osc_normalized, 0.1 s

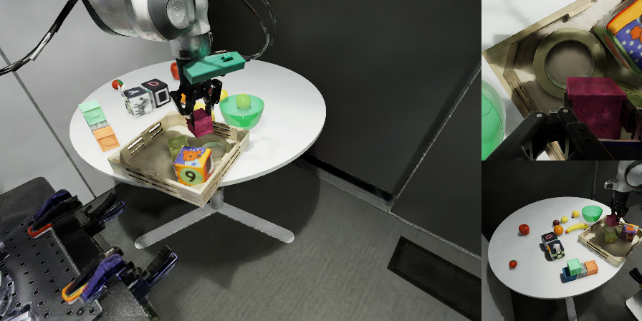R 554 29 129, -1 0 -100, -98 20 0, 48. Camera 206 -426 480, 55 50 -67, 66 -75 -2

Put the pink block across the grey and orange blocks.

[-0.044, 0.075, 0.032, 0.000, 0.000, 0.000, 0.81]
